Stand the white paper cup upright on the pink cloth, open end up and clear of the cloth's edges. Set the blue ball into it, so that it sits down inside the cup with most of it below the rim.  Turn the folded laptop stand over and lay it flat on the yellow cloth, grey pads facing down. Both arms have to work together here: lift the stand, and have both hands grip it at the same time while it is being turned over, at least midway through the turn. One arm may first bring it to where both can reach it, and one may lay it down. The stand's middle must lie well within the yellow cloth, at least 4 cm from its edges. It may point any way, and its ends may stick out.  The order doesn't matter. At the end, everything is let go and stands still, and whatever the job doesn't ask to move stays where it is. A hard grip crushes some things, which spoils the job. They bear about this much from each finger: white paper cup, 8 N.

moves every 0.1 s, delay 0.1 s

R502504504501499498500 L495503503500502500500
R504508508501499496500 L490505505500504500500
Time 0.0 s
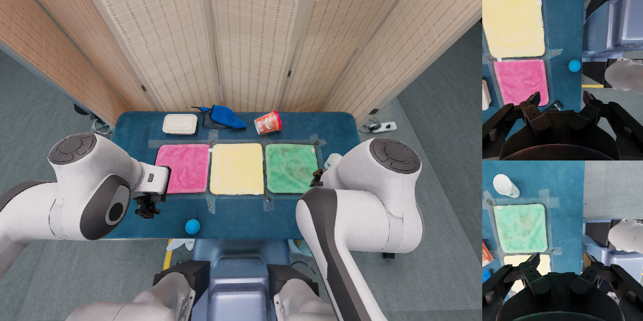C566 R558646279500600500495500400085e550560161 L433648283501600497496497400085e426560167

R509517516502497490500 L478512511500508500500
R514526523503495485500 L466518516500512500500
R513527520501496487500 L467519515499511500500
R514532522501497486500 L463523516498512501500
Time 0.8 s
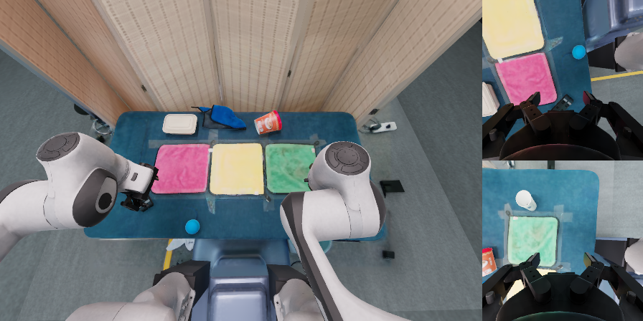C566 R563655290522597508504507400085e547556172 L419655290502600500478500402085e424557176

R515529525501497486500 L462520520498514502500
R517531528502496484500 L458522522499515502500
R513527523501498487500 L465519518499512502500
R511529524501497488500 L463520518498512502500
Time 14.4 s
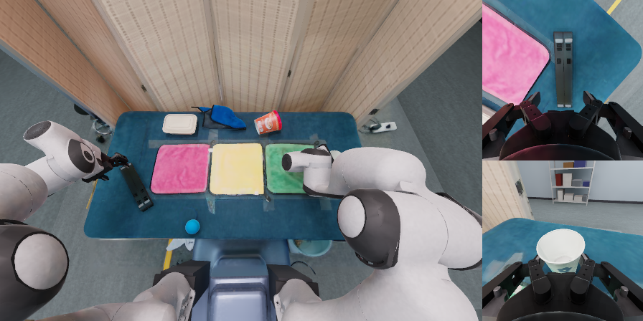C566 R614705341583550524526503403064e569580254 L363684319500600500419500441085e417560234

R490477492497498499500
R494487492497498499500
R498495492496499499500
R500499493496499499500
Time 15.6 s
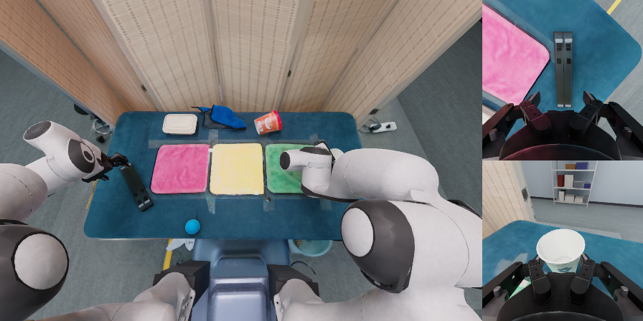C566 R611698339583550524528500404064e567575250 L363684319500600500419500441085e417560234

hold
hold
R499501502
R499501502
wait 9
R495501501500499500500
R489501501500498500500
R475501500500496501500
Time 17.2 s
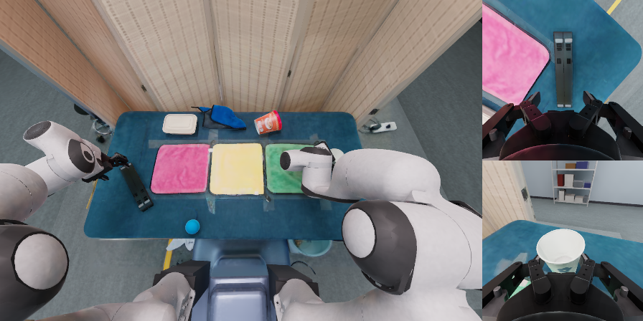C566 R611698339583551524528500404064e567574249 L363684319500600500419500441085e417560234

R463500499499493501500
R454500497499492501500
R449498494499491500500
R449496493499491500500
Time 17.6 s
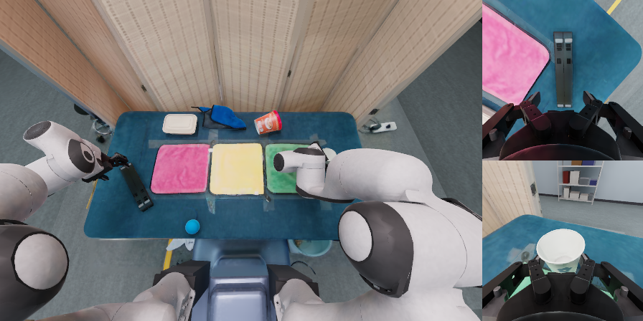C566 R601699341580553529534500406064e565574249 L363684319500600500419500441085e417560234

R451495492500491500500
R453494491500492500500
R454494491500492500500
R465495491501494500500
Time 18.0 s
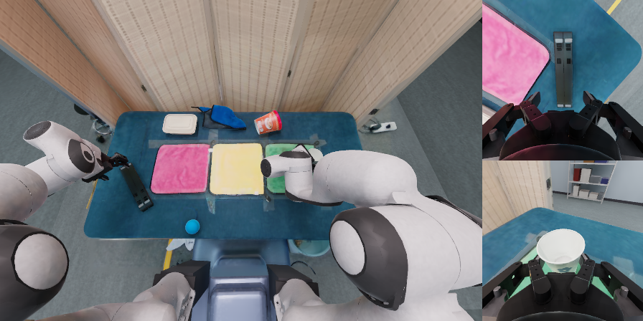C566 R585700341576554536543499410064e560572248 L363684319500600500419500441085e417560234

R464495492501494500500
R463495492501494500500
R457496492501493500500
R464496493501494500500
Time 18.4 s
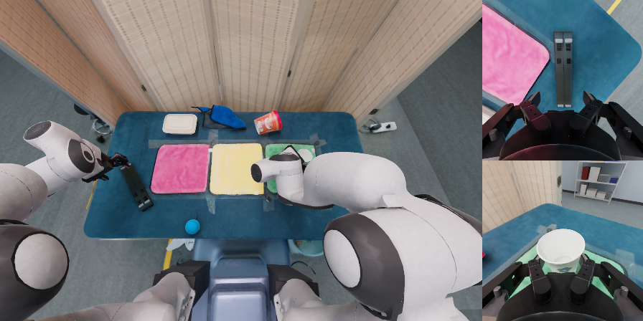C566 R573699340572555541550499414064e557571247 L363684319500600500419500441085e417560234

R463495493501494500500
R462495493501494500500
R458495493501493500500
R466495493501494499500
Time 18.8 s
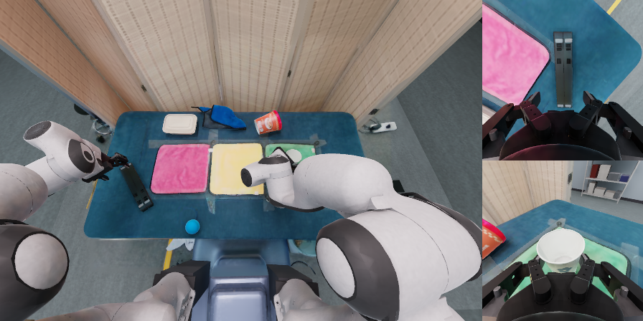C566 R560700340568557546557499418064e553571247 L363684319500600500419500441085e417560234

R465495492501494499500
R464495493501494499500
R459495493501493499500
R467495493501494499500
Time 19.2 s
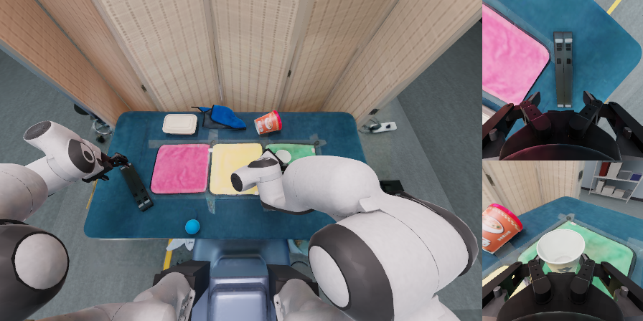C566 R547700339563558551563500422064e550571247 L363684319500600500419500441085e417560234

R465495494501494498500
R464495494502494498500
R460496495502493498500
R467496496502494498500
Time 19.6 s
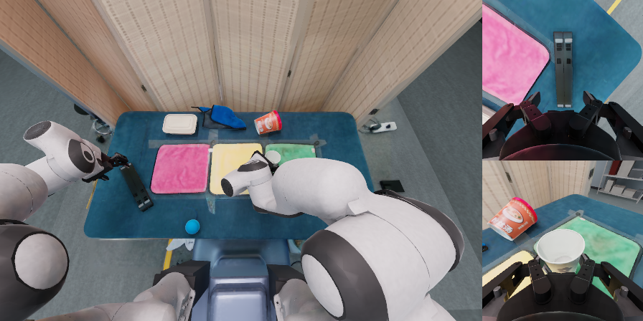C566 R535699338558559556569501428064e547571246 L363684319500600500419500441085e417560234

R465497497502494497500
R463498498502494497500
R458498500501493498500
R465500501501494498500
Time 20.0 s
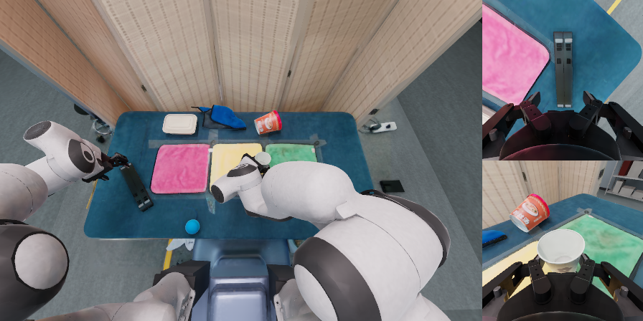C566 R523698337554558561574501433064e543571246 L363684319500600500419500441085e417560234

R463501502501494498500
R461503503501494497500
R456505503501493497500
R463507503501494497500
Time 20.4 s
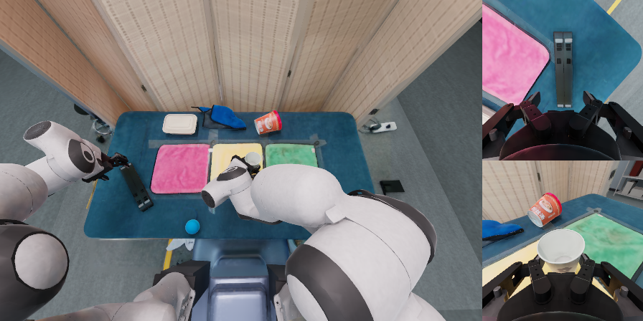C566 R511697336549558565579502439064e540571245 L363684319500600500419500441085e417560234

R461508503501494498500
R459508504501493498500
R454507505501492498500
R462506505502494497500
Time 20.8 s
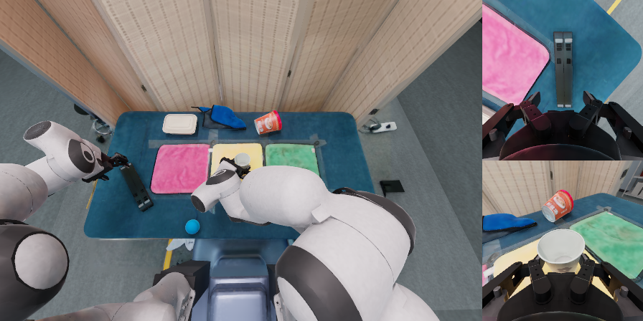C566 R499697335544558569584502445064e536572246 L363684319500600500419500441085e417560234

R460506506503493497500
R458507505503493497500
R453507506503491497500
R460506507503492497500
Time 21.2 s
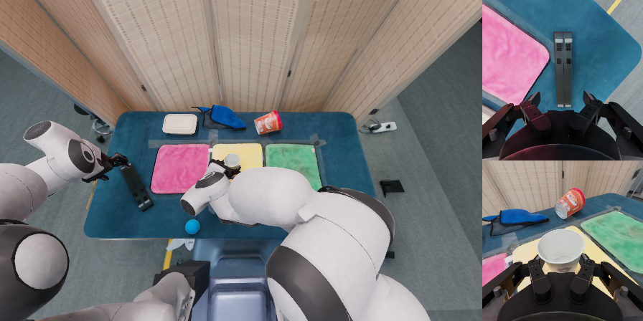C566 R487697335539558571587502451064e533575248 L363684319500600500419500441085e417560234

R458506507503492497500
R456506507503492498500
R452506508504491498500
R460506508504492498500
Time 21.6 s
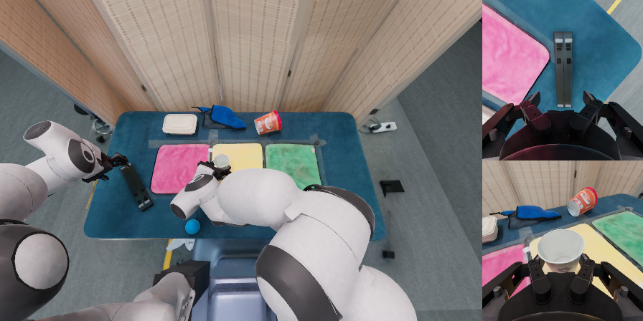C566 R475697334534557575591502458064e529577249 L363684319500600500419500441085e417560234

R458507507504492497500
R456507507504492497500
R451507507504491497500
R458507507504493498500
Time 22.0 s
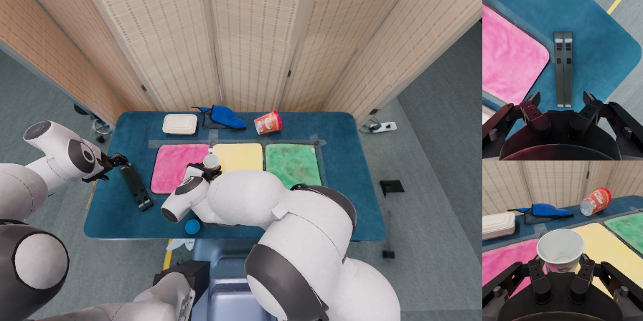C566 R463697334528557578594502465064e525580250 L363684319500600500419500441085e417560234

R457507506505493498500
R455507506505492497500
R451507506505491497500
R460507507504493497500
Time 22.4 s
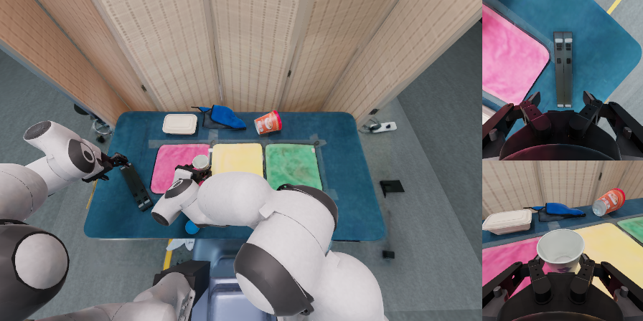C566 R451697334522555580596502472064e520584251 L363684319500600500419500441085e417560234

R459510507505493498500
R457513507505493498500
R458515507505494498500
R459519507504495498500
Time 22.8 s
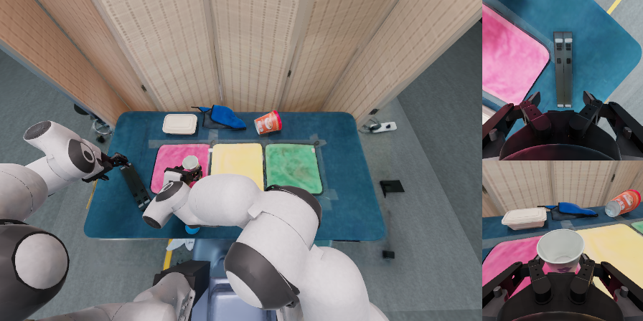C566 R440698334517554582598501479064e516588252 L363684319500600500419500441085e417560234

R462521507505496498500
R469521508505497498500
R476522509505498498500
R482522509504498498500
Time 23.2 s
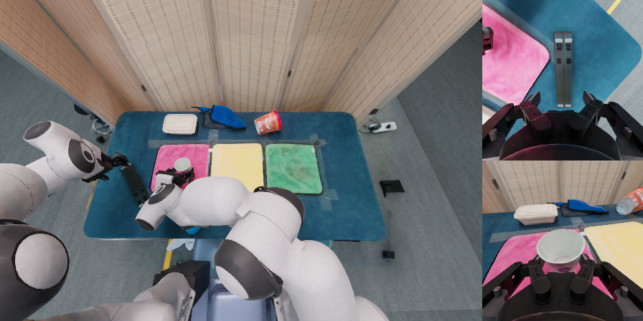C566 R429702333514554583599502483064e510595253 L363684319500600500419500441085e417560234

R486520509504499498500
R490516508504499498500
R492514508504499498500
R493513507505499498500
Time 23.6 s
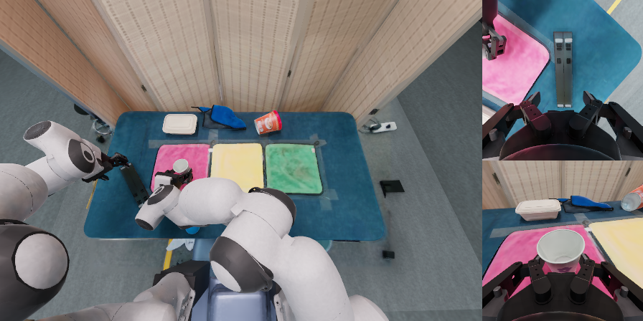C566 R426707334513554583599501483064e507600254 L363684319500600500419500441085e417560234

R494513507505499498500
R494511506505499498500
R494512506505499498500
R495512506505499499500
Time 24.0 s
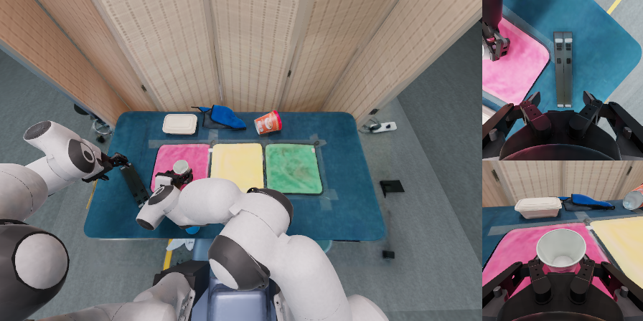C566 R426710334514554583599501484064e507602255 L363684319500600500419500441085e417560234

R495510506505499499500
R496508505504499499500
R495506505504500499500
R495505505505499499500
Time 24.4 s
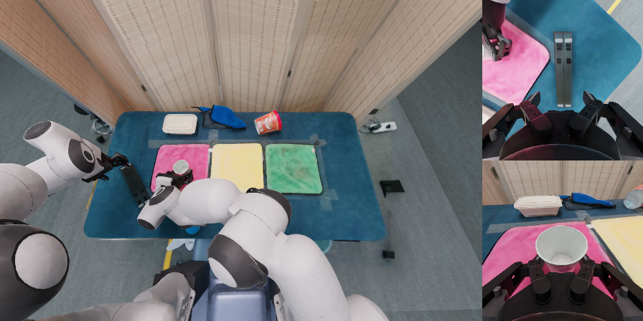C566 R426711334514554583599500484064e506603255 L363684319500600500419500441085e417560234

R495505505505499499500
R496505505504499499500
R497505504504500500500
R497504503
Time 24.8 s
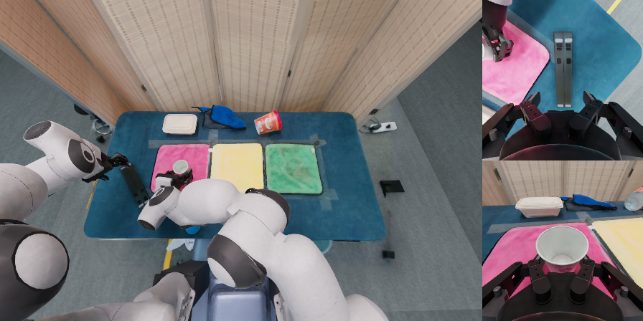C566 R425712335513552585599499485064e505604255 L363684319500600500419500441085e417560234

R498502502
hold
hold
R501497500
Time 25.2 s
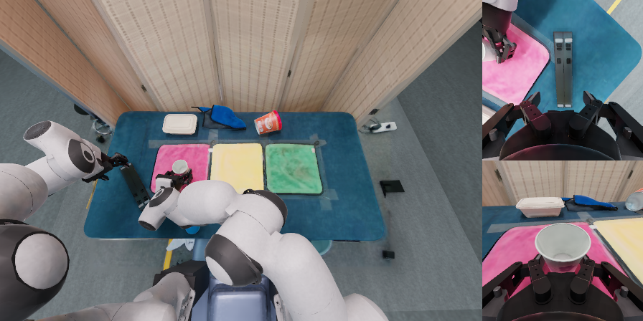C566 R424713335513550586599500485064e504606255 L363684319500600500419500441085e417560234

R501498500
R502498499
R502498499
R502498499
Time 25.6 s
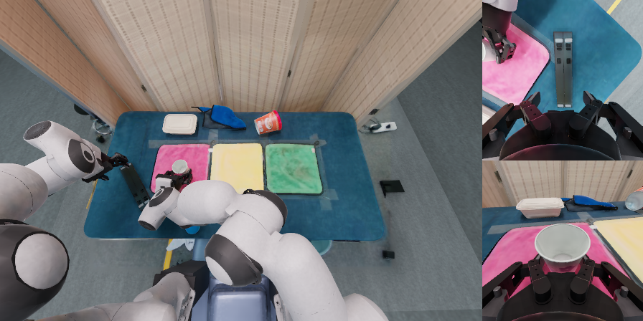C566 R424713336513550586599500484064e504606255 L363684319500600500419500441085e417560234

R502498499
R502498499
R502498499
R502498499
R502498499
R502498499
R502498499
R502499499
R501499499
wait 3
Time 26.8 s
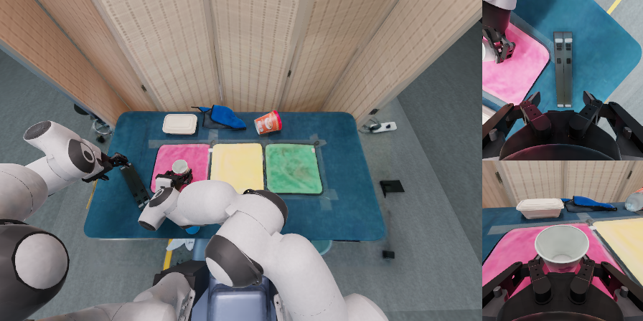C566 R424712335513550586599500485064e504605255 L363684319500600500419500441085e417560234

hold
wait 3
R499501499499500500521
R499501499499500500521
R499501499499500500519
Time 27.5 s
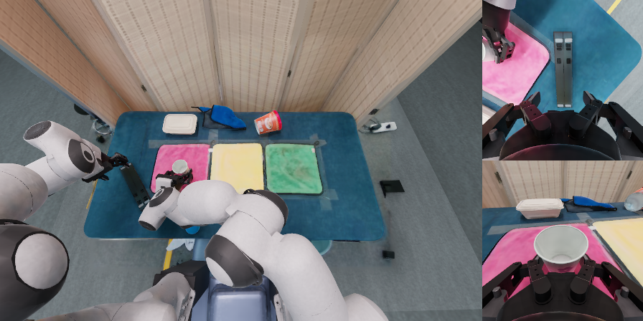C566 R425712335513550586599500484072e504605255 L363684319500600500419500441085e417560234

R499501499499500500507
hold
hold
hold
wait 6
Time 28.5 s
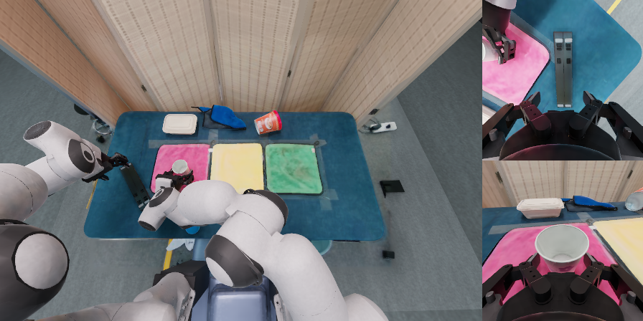C566 R424712335513550586599501485085e504605255 L363684319500600500419500441085e417560234

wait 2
R500499496
R499496492
R498490482
R497483473
R499476464500500499500
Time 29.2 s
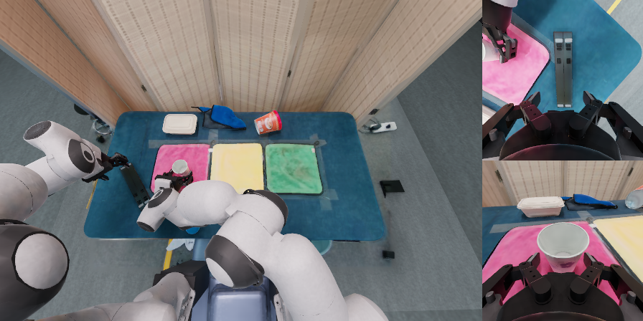C566 R424712334513551585599501484085e504605255 L363684319500600500419500441085e417560234

R501471458500501500500
R503474467
R508475465498503502500
R512477463495505505500
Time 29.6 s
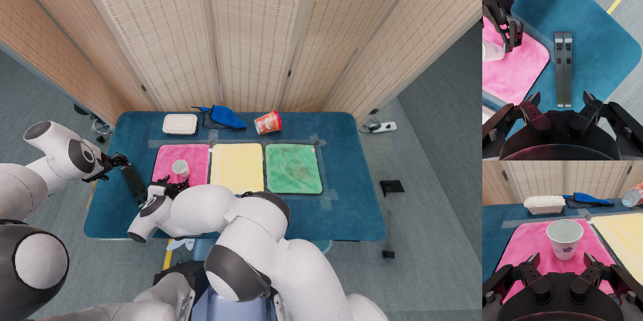C566 R421707323512555583599501485085e505599252 L363684319500600500419500441085e417560234

R518479459489508509500
R521479457485509512500
R524480458482509514500
R527480459481510514500
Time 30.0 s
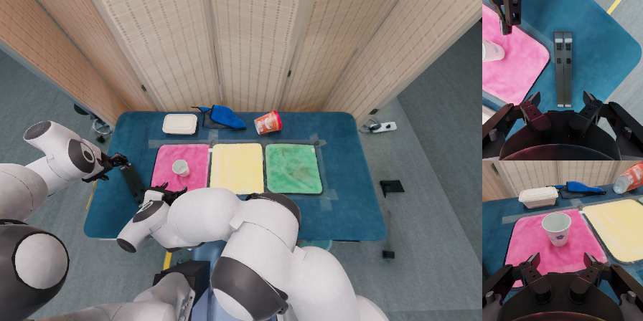C566 R423702309512567573597507477085e510589248 L363684319500600500419500441085e417560234

R528482459481511513500
R528483457481512513500
R526484456481513512500
R525485456481513511500
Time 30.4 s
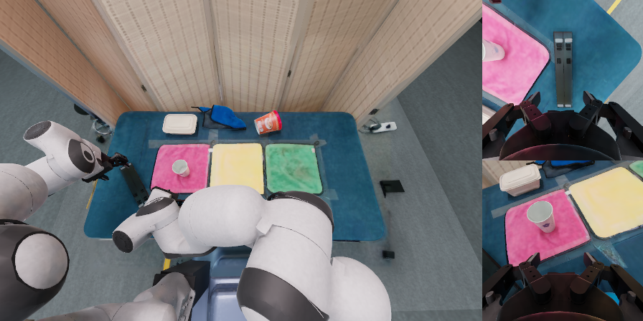C566 R429697296509584554592514464085e521579246 L363684319500600500419500441085e417560234

R525485456480513509500
R525484457480512508500
R524484459480512507500
R523485463482511506500
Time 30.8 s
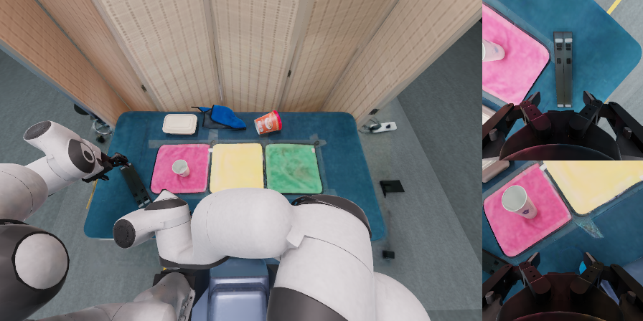C566 R434693282505595531584513447085e529571242 L363684319500600500419500441085e417560234

R519488473487508504500
R517491477490506503500
R514493480491505502500
R512493481492504501500
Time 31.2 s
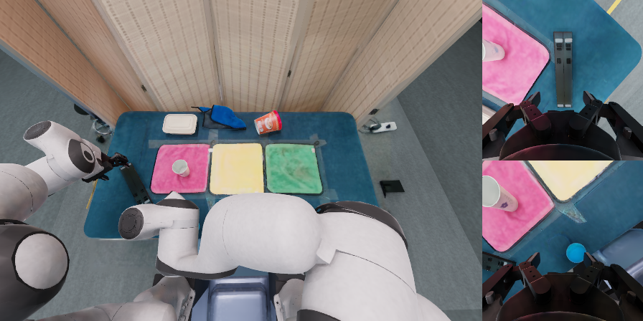C566 R439690272502599515577508437085e536567238 L363684319500600500419500441085e417560234

R511493485493504501500
R509494490495502501500
R508495492497502501500
R507495493497501500500
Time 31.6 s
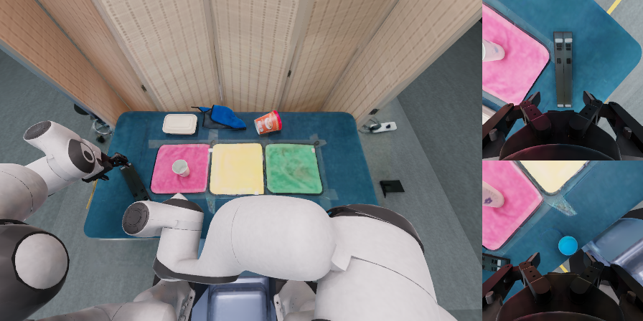C566 R441688267501600506574503433085e539565237 L363684319500600500419500441085e417560234

R507495493497501500500
R507495493497501500500
R507495493497502500500
R507496496
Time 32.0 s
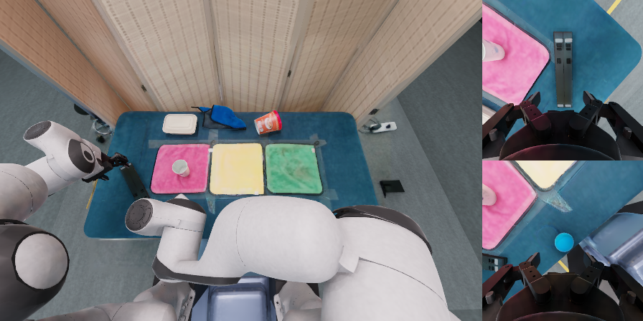C566 R441688265500600501572501431085e540565237 L363684319500600500419500441085e417560234

R506496498
R505497500
R504497501
R503497502
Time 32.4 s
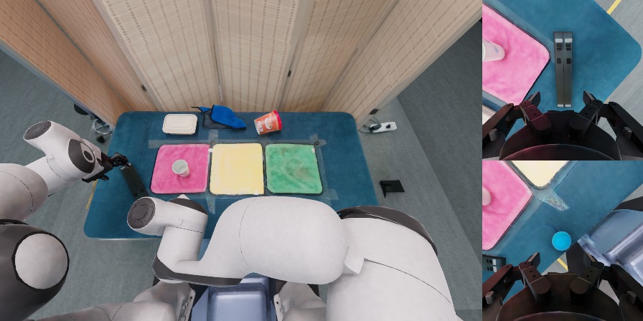C566 R442687263499600498571499429085e541564236 L363684319500600500419500441085e417560234

R503497502
R503497502
R503498502
R502499501
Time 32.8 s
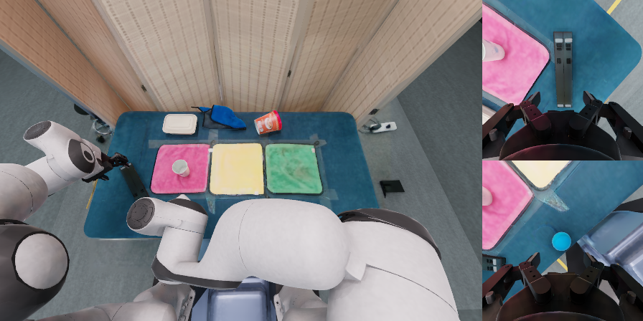C566 R443687264500600499571500430085e541564235 L363684319500600500419500441085e417560234

hold
hold
hold
hold
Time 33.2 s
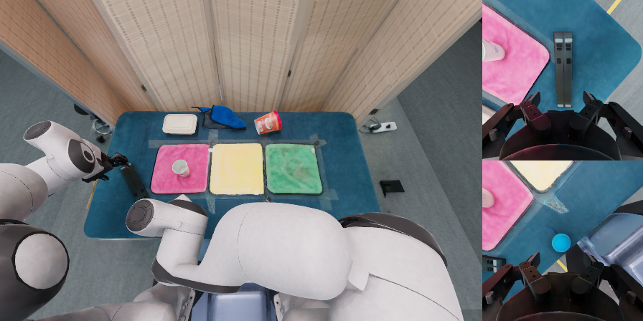C566 R443686264500600500572500430085e541563234 L363684319500600500419500441085e417560234

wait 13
R499504500
R499507500
R499514500
R499521501
R498530501
R498536502
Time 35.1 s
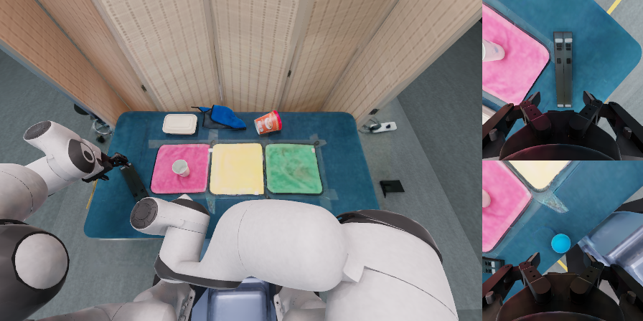C566 R444689264500600499571500430085e540564236 L363684319500600500419500441085e417560234

R497540501
R496539500
R496530500
R495525501
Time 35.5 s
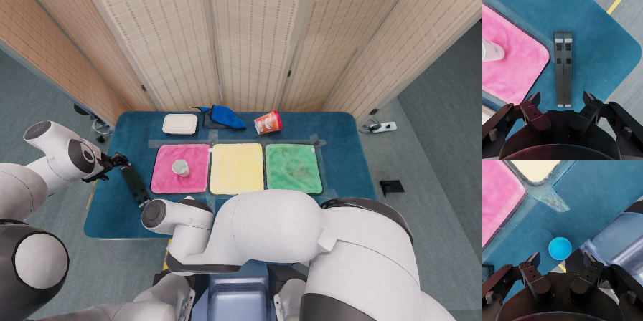C566 R445700264500600498573499431085e537568241 L363684319500600500419500441085e417560234

R495519503503501500500
R494517505504502500500
R494512506504502500500
R494511505504502499500
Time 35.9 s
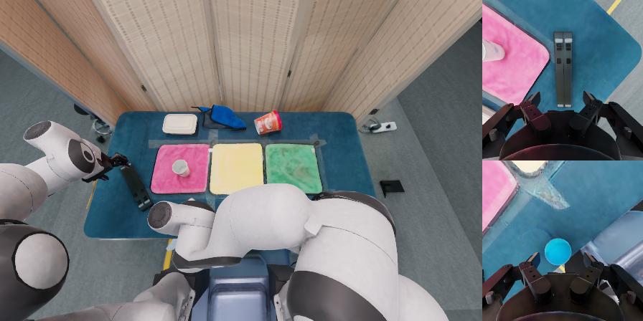C566 R445706263499600497573498431085e536571245 L363684319500600500419500441085e417560234

R494510506503502499500
R493510506503502500500
R493510507504502500500
R493510507504502500500
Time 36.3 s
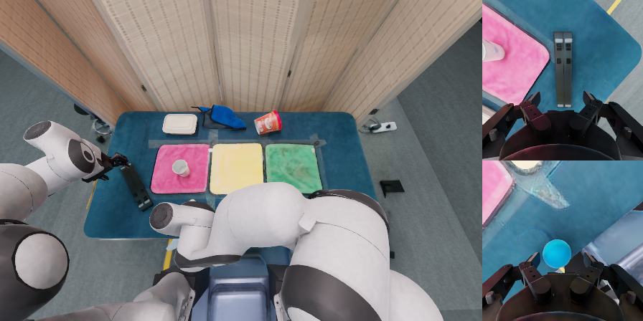C566 R445708263500600497573498431085e535573246 L363684319500600500419500441085e417560234

R493511506503502500500
R493508506503502500500
R492505506503502500500
R493503507504502500500
